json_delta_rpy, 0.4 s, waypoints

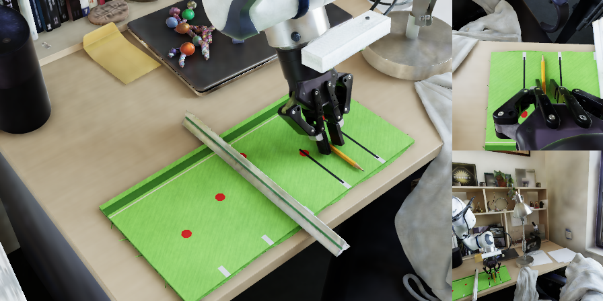R 547 150 21, -29 -36 -88, -77 63 0, 24. Camera -151 173 701, 69 13 -71, 18 -98 -1

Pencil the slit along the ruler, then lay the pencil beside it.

{"arm": {"position": {"x": 0.3, "y": -0.2, "z": 0.6}, "rotation": {"roll": 0.1, "pitch": 0.0, "yaw": 0.0}, "grip": 0.24}}
